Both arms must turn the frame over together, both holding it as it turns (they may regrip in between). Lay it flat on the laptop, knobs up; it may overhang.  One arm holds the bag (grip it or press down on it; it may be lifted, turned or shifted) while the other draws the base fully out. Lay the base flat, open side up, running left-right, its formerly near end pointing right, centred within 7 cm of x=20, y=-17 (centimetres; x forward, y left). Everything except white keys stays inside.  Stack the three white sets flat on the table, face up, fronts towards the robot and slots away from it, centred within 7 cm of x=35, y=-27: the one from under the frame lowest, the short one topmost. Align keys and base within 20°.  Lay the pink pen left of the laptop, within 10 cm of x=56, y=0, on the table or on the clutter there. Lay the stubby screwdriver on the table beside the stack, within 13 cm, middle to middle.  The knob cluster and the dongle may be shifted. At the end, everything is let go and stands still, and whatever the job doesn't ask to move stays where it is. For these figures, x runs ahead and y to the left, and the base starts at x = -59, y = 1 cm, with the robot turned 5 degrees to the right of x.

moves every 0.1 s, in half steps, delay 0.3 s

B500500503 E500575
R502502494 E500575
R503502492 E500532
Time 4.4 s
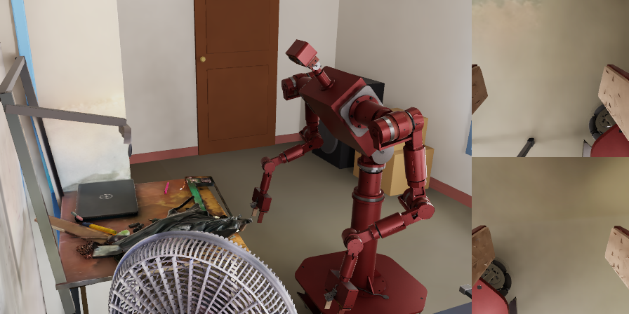C520 R525796819478597492468501595074e602697848 L589797625477597491467501595074e669696647 E500549

R501500496
R501500496
R500500500e501500503
R499498515499498502500e504496514
R500494532501498504500e508488532
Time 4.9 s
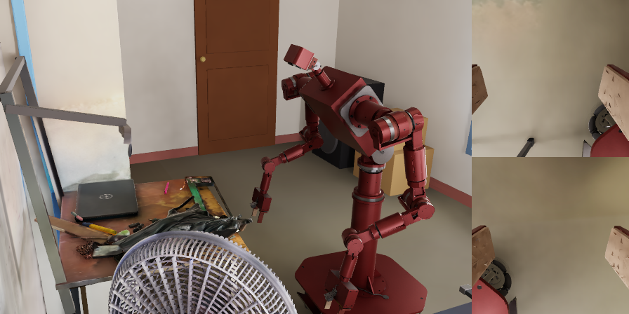C520 R525796819478597492468501595074e602696849 L589797625477597491467500594074e669696647 E500563

R501488549500498506500e513482551
R499480565499496508500e515472564
R500474576501494511500e517464575
R499466584500492513500e516454585
R500454589500490513500e514440596
R497444590500488513500e508430602
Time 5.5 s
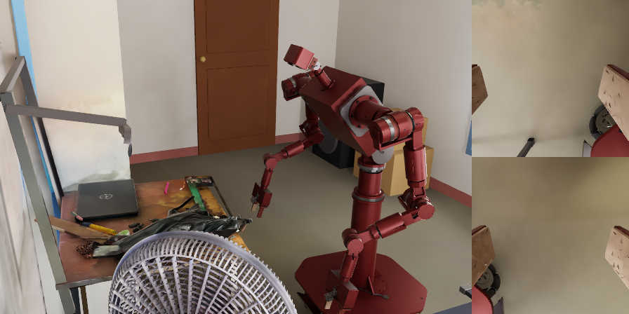C520 R524793831473596491466499594074e604691861 L589797625477597491467501594074e669696647 E500563

R497434585500486513500e501416604
R497424579498486512500e495404604
R495416570499484510500e485392601
R495412559497484509500e473384594
R495408547496482507500e461376586
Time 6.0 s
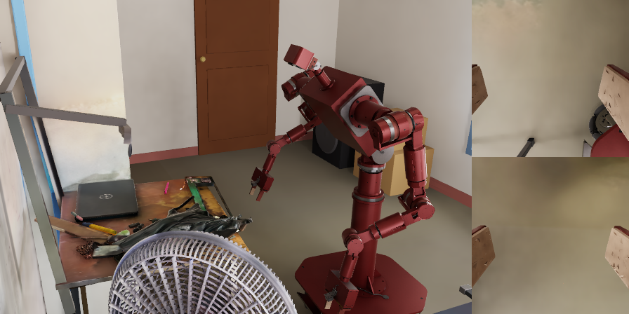C520 R522778853462592487457495590074e606673886 L589797625477597491467501594074e669696647 E500563

R493408534496482505500e447372577
R494412519497484503500e432372564
R494418506496486501500e420374549
R495426496494486498500e408380535
R497434491496486494500e401388519
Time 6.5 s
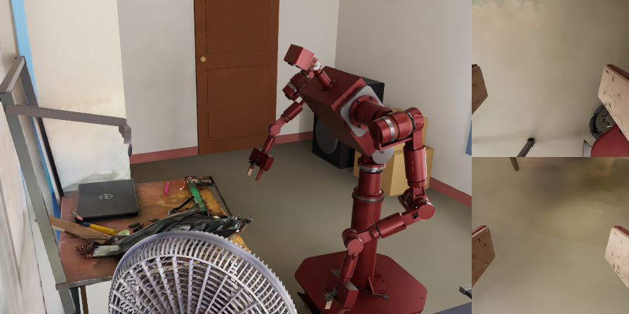C520 R520754865458588477444494583074e596642908 L589797625477597491467501594074e669696647 E500563

R499446485496490492500e394400507
R501458479499492491500e388412494
R503468478499494489500e387426483
R501476477502494488500e391438472
R510486478504496489500e386448464
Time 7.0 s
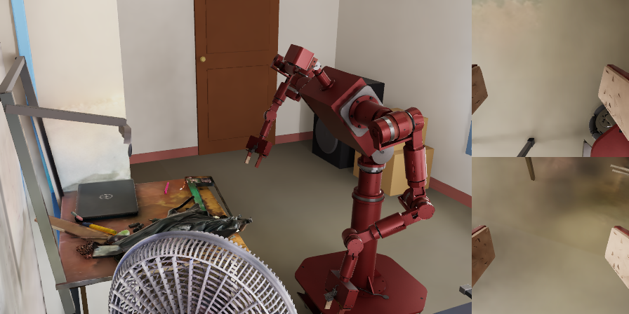C520 R519736862464588469435500576074e571613915 L589797625477597491467501594074e669696647 E500563

R515496480504496489500e397464461
R516500484504498487500e421478465
R513502487506498489500e429486466
R513504492507498492500e438492466
R513506494504498493500e452496473
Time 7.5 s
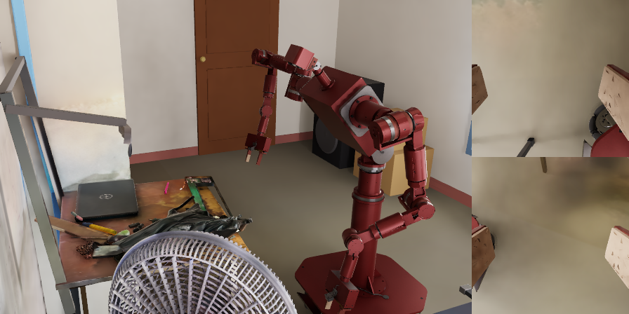C520 R520731856474591469432506573074e544599907 L589797625477597491467501594074e669696647 E500563

R510504495504500495500e467498480
R507502498e481500487
Re493500496
hold
hold
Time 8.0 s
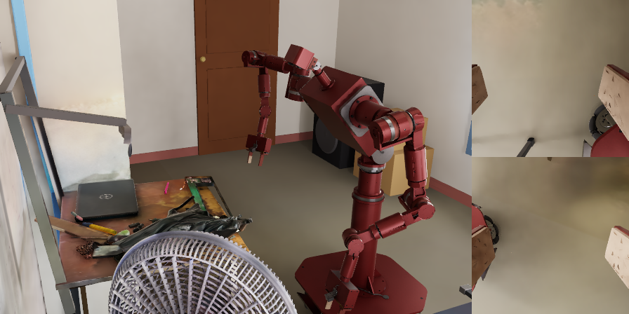C520 R522732854480594472431507572074e530598900 L589797625477597491467501594074e669696647 E500563

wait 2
R499500496499498497500e498500499
R496500480497492497500e491502495
R492502461496484499500e479508487
R488502441494478498500e467512478
R491500421491472497500e459514471
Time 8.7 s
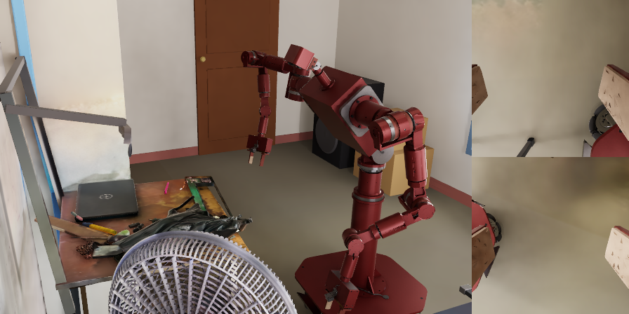C520 R523732853483594472431509572074e529598899 L589797625477597491467501594074e669696647 E500563

R495500403489464496500e451520464
R502502389489458494500e445526456
R512502377487454494500e441534449
R524500367486452491500e441542442
R533498357484446492500e441552436
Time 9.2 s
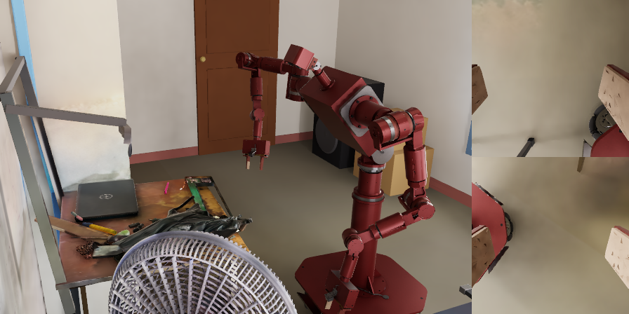C520 R521732833494592461415515550074e519602892 L589797625477597491467501594074e669696647 E500563

R545496353483444494500e442560428
R559490349482448492500e446568421
R568484348480444496500e454576417
R576478348480448496500e462582413
R578472349478452497500e472586408
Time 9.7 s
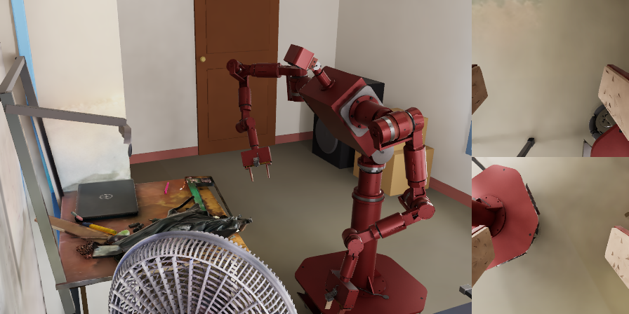C520 R530731796521585452403525503074e504615875 L589797625477597491467501594074e669696647 E500563

R581464352478456497500e482588408
R581456360478460497500e493588409
R576448367475466498500e505586411
R572442374475472498500e512582413
R565438382477476499500e520578416
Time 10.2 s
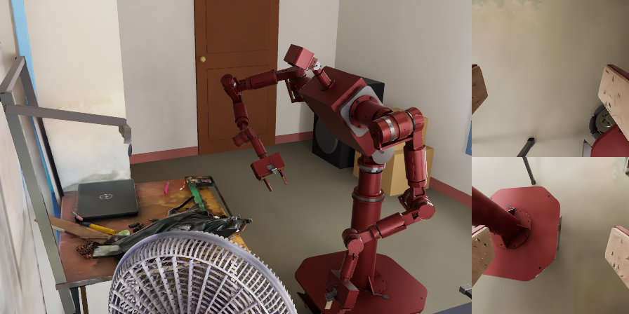C520 R549724756545574451413524456074e497636852 L589797625477597491467501594074e669696647 E500563

R555434392479482499500e527572420
R545434403482488498500e530562428
R536436417484490497500e532554437
R528442429484494497500e531546445
R518452445488498498500e527536456
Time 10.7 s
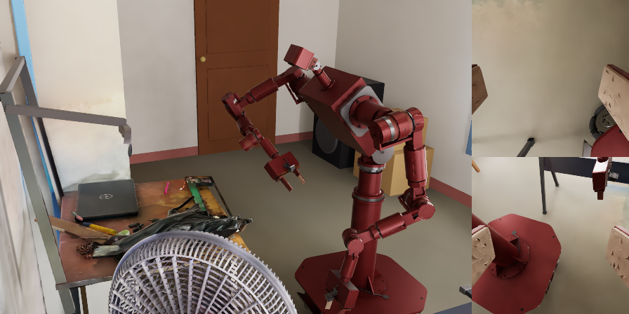C520 R566708725557564448426513434074e501656831 L589797625477597491467501594074e669696647 E500563

R515460456491498497500e525528464
R510470470494498498500e517520474
R504482482e511512485
R502494494e504504495
hold
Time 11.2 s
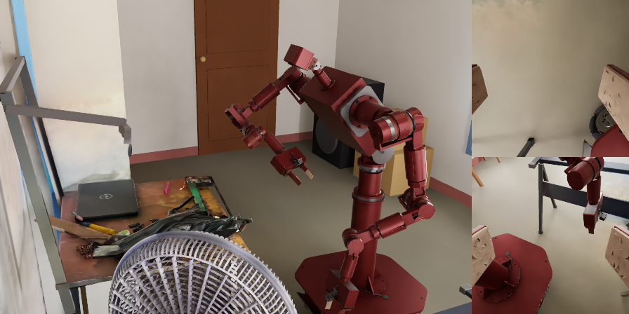C520 R571694709561556444429507430074e508666818 L589797625477597491467501594074e669696647 E500563

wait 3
L497498497e499500497
L486494491503494503500e495502490
L470486483506488506500e491504478
L453478476509486510500e484504467
L439470467512482515500e478506459
L427460461516478516500e475504449
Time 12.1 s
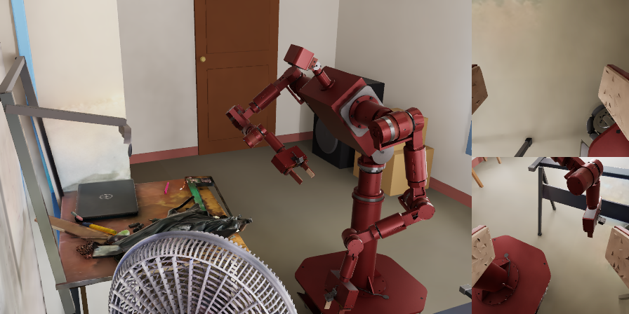C520 R572693708561556444429506430074e509668816 L588796624476597493464498593074e669696645 E500563

L418448460518476516500e469502441
L407434456521472520500e467500436
L403424457525472521500e464496431
L398412457527474522500e462492426
L397398461531474521500e460486423
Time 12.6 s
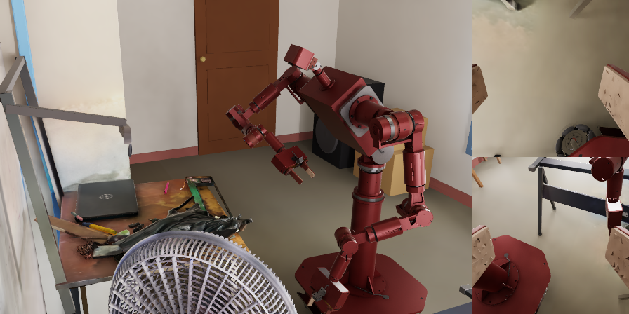C520 R572693708561556444429506430074e509668816 L569786615464593500448479583074e662697633 E500563

L398384466533476522500e459480421
L403372468533478522500e461474421
L410364474535480520500e465468423
L418356481538482519500e464464425
L429350487539486517500e469460428
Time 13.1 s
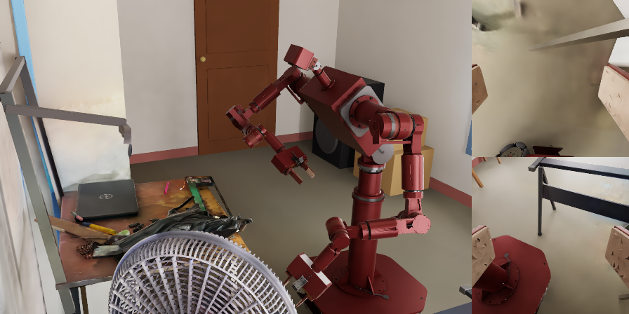C520 R572693708561556444429506430074e509668816 L543759606445582514437448557074e653693613 E500563

L441348495537490515500e472456434
L453350501535492514500e479454438
L465354505534494511500e483454444
L476362509533496509500e485454451
L485370512529498508500e489456456
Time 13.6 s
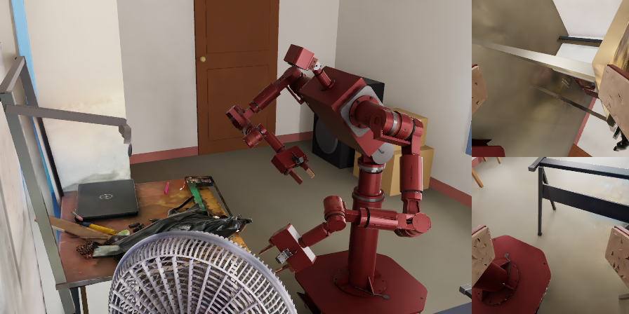C520 R572693708561556444429506430074e509668816 L524721603430564532440424524074e645683595 E500563

L494382513525500506500e492458461
L497396514524502504500e494462466
L502414513520502503500e496468473
L504430512516502503500e500474481
L504450508510502501500e501482485
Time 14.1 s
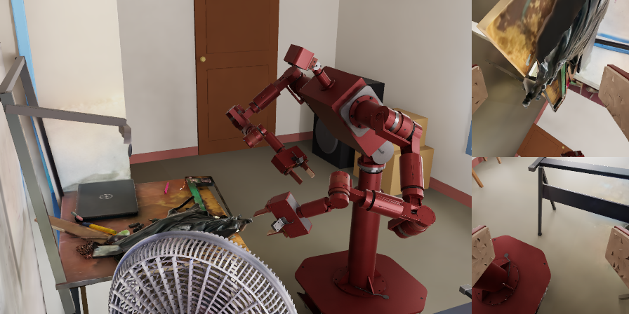C520 R572693708561556444429506430074e509668816 L520687606426548546445416499074e642672583 E500563

L503472505506500500500e501490492
L501488503e501496498
hold
hold
hold
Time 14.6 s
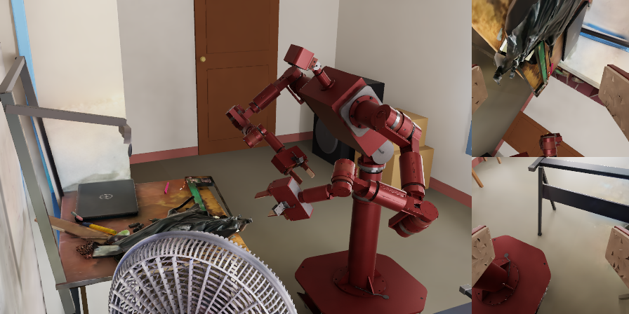C520 R572693708561556444429506430074e509668816 L520674608426542552446416491074e641667579 E500563

hold
B505499497
B509497495
B514495494
B517494495
B518493493
B519493493
B519493493
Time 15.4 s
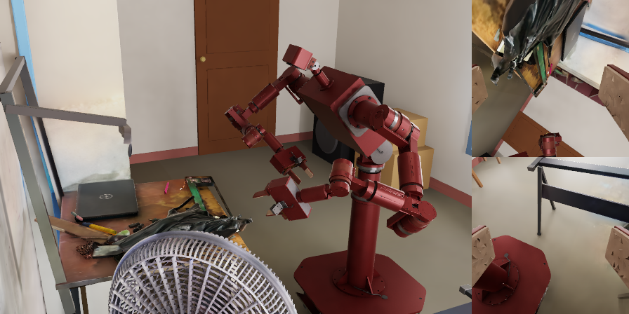C520 R570693708561556444429506430074e507668816 L518673609426542552446416491074e639667579 E500563

B519493492
B518493492
B518493492
B518493493
B518493493
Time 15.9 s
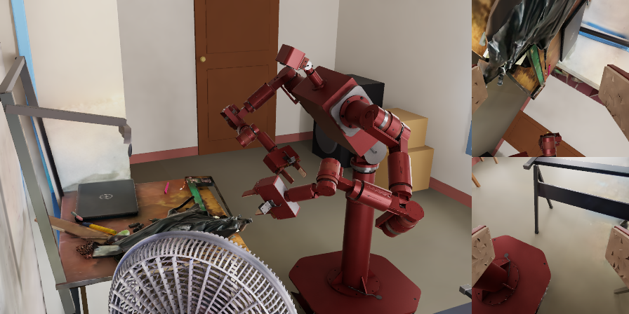C520 R562693709560556443428506431074e502668819 L509673611427542554446416492074e630667579 E500563

B519493492
B519493492
B519493492
B518493493
B518493493
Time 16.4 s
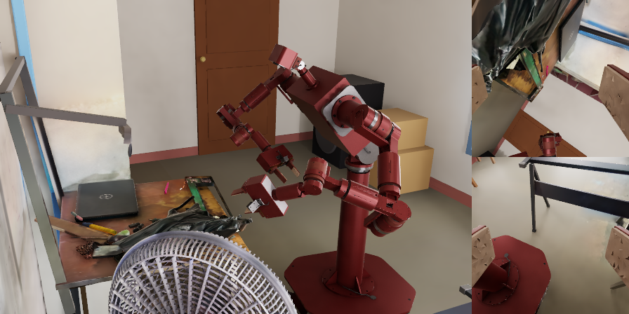C520 R555693711559556441427506432074e497668821 L500673613428542555446416493074e620667579 E500563

B518493493
B518493492
B519493492
B519493492
B519493492
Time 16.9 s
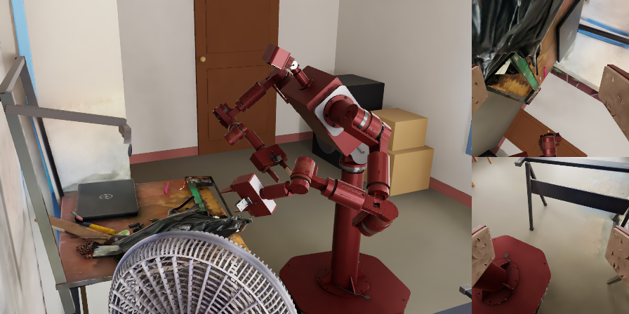C520 R548693713558556440425506434074e492668824 L492673616429542556446416494074e611667580 E500563

B518493493
B518493493
B518493493
B518493492
B519492492
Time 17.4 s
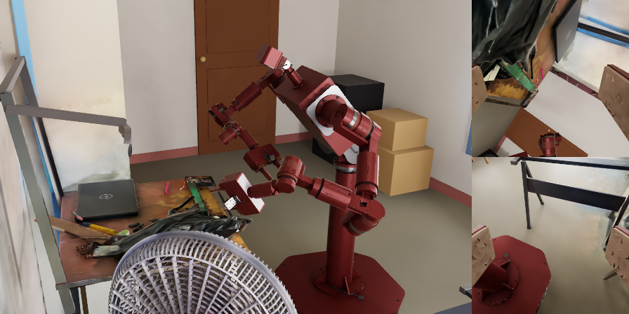C520 R541693714557556439424506435074e487668827 L483673619430542558446416495074e601667580 E500563

B519492492
B519493493
B519493493
B518493492
B518493493
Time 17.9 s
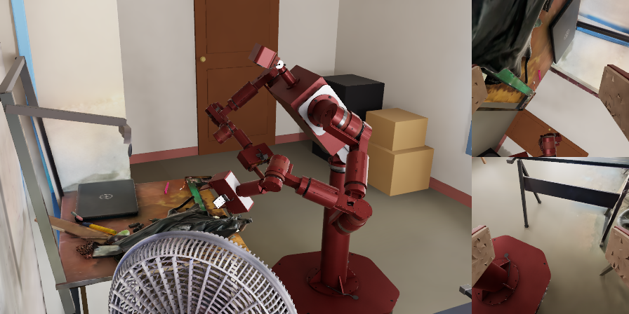C520 R534693717556556438423506436074e482668830 L474673622431542559445416496074e591667581 E500563

B518493493
B518493492
B519493492
B519493492
B519493493
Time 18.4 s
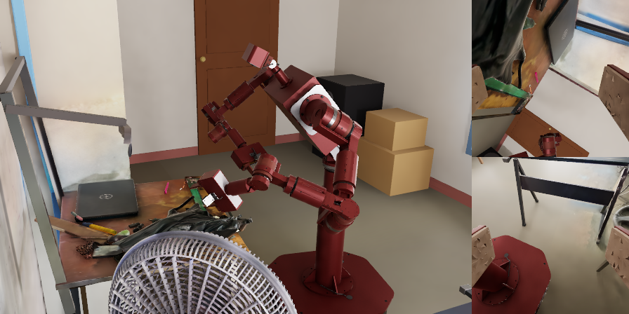C520 R527693719554556437422506438074e477668833 L465673625432542560445416497074e582667583 E500563

B519493493
B518493493
B518493492
B518493492
B518493492
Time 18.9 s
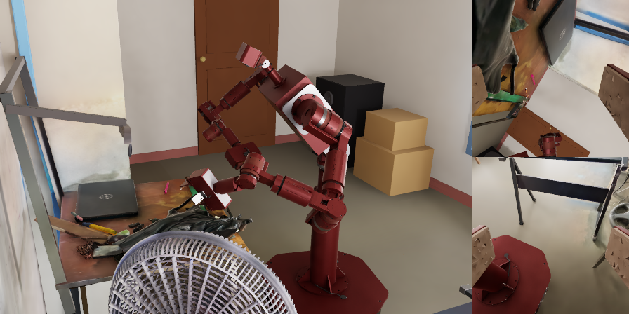C520 R520693721553556436421506439074e472668836 L457673629433542561445416498074e573667584 E500563

B519493492
B519493493
B519493493
B519493493
B519493493
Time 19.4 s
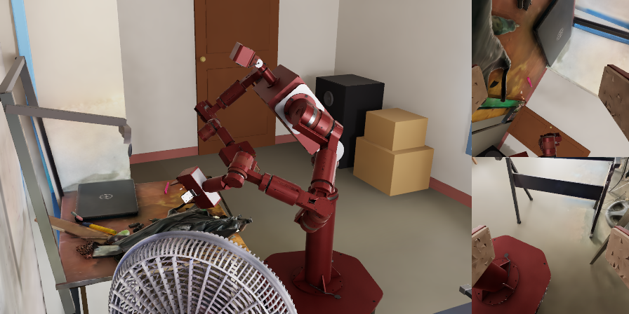C520 R513693723552556435420506441074e467668840 L448673633434542562445416499074e563667585 E500563

B518493492
B518493492
B518493492
B519493492
B519493493
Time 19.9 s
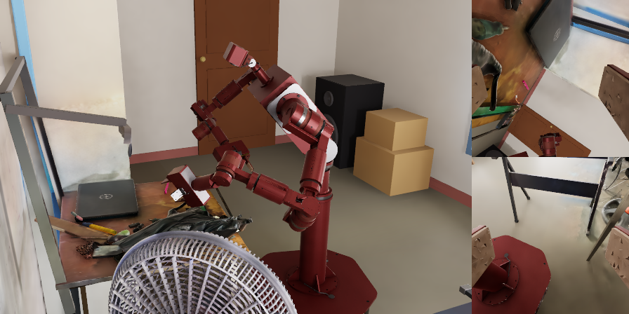C520 R507693726551556434419506442074e462668843 L440673636435542564445416500074e554667587 E500563

B519493493
B519493493
B518493492
B518493492
B518493492
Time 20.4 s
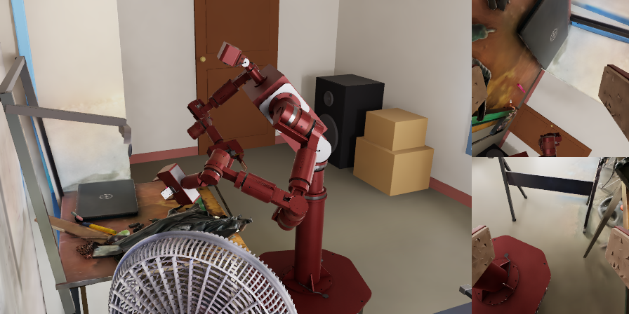C520 R500693728550556433418506444074e458668846 L431673640436542565445416501074e544667589 E500563

B519493492
B519493493
B519493493
B519493493
B518493493
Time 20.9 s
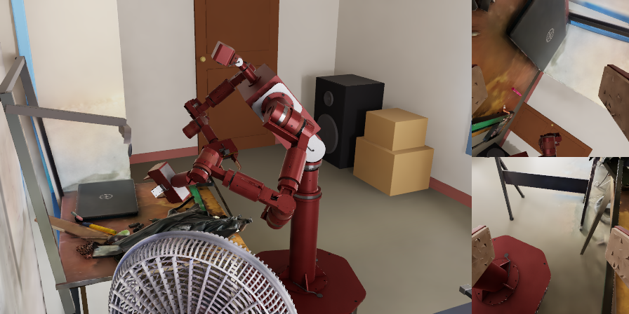C520 R493693731548556433417506445074e453668850 L423673644438542566445416502074e535667591 E500563

B518493492
B514495494
B509497497
B505498498
hold
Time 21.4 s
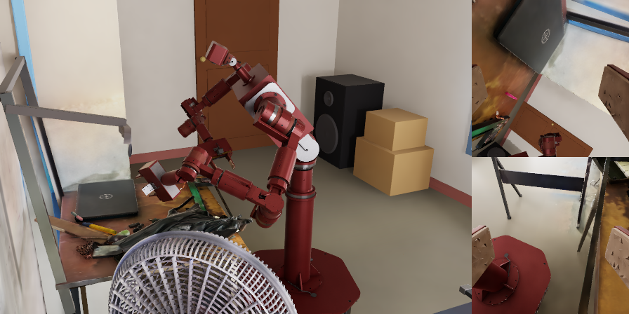C520 R486693734547556432416506447074e449668853 L415673648439542567445416503074e527667593 E500563

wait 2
L499504506498502502500e496502502
L496510520496508504500e487506507
L492518541493514505500e473508511
L490524565491522507500e458512518
L487530587487530511500e443514527
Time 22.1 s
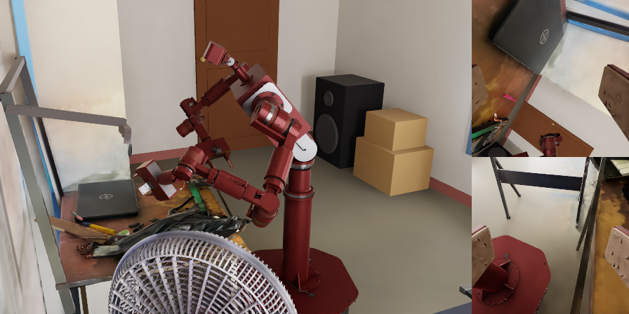C520 R485693735547556432415506447074e448668854 L412674650440542568446416504074e522667594 E500563

L488532605484536515500e432514533
L490534622482542518500e424510541
L494534636478548522500e415504548
L502532645475552526500e408498553
L509532648475558532500e403490561
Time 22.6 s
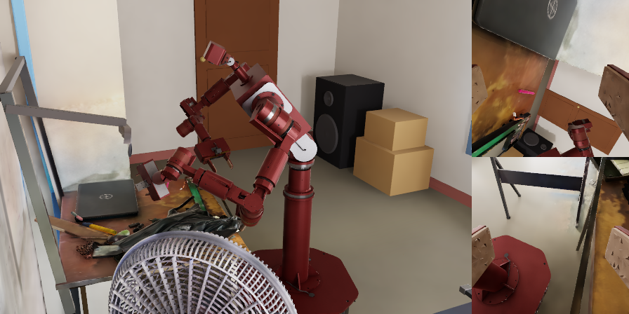C520 R485693735547556432415506447074e448668854 L410682671454545576459413527074e509670600 E500563

L515530648473562533500e401482568
L522530645470564535500e400472574
L527530635468566539500e404462579
L530530620468568541500e411454582
L532530604466568541500e419446582
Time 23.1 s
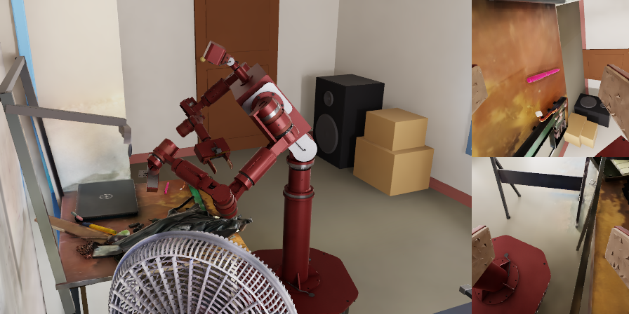C520 R485693735547556432415506447074e448668854 L412692709483557581508419558074e485667616 E500563

L529530589466568541500e427442585
L523530571466566541500e437438584
L517528554466562539500e448438581
L510526539466558535500e458438578
L504520524469552531500e469444569
